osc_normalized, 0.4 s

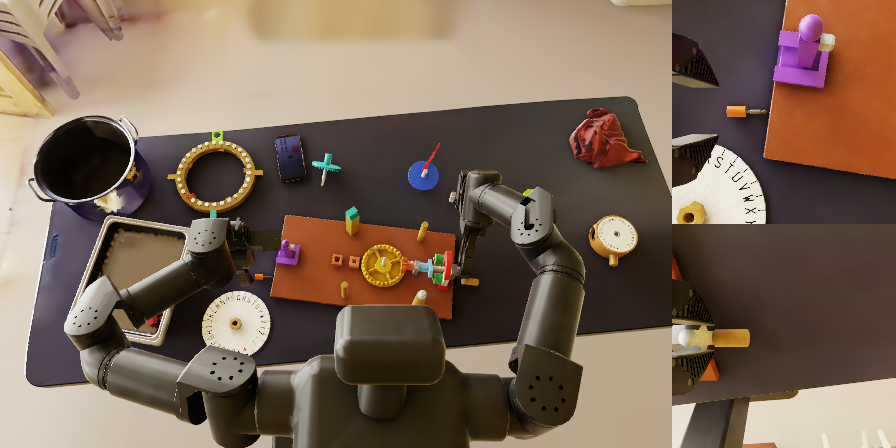R 362 -261 51, -68 8 -73, -73 10 68, 24. L 360 310 71, 0 0 -100, -100 -1 0, 46. Camera -47 52 1351, 39 2 -92, 1 -100 -2

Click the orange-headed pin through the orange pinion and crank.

[0.000, 0.000, 0.000, 0.000, 0.000, 0.000, 1.00, 0.003, -0.005, -0.127, -0.002, -0.005, -0.001, 0.16]
